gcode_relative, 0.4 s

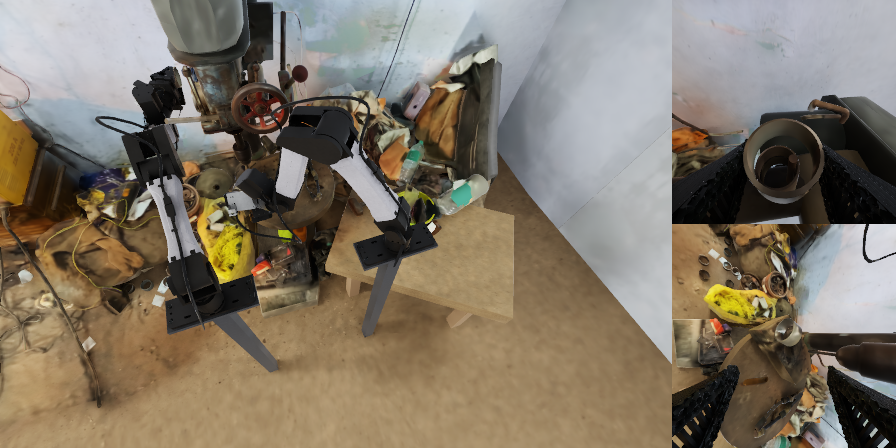R 327 92 437, 71 32 -63, 68 -10 72, 92. L 738 224 613, 92 -37 11, -11 2 99, 63. Camera -341 49 1240, 51 -18 -84, -33 -94 0

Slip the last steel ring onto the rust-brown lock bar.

T1 G91 G1 X9.2 Y2.8 Z-4.3 A-9.3 B-1.5 C6.5 S93.0
T2 G91 G1 X-1.9 Y-18.0 Z6.6 A0.0 B-1.7 C-1.2 S21.7
